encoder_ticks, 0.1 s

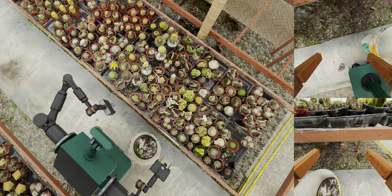R joints 108 -92 76 124 -29 -31 -156, 349 -430 727, 93 -1 -37, -2 -100 -2, 72. L joints -34 61 17 -126 -50 77 -89, 371 230 677, 28 -8 -96, -25 -97 0, 72. Camera 365 -195 2204, 18 16 -97, 66 -75 0
3278,1004,2912,3457,1718,1697,269,72,1659,2739,2245,620,1476,2924,1033,72

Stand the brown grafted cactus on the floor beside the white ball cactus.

3278,1004,2912,3457,1718,1697,269,71,1568,2754,2184,639,1349,2944,1072,72
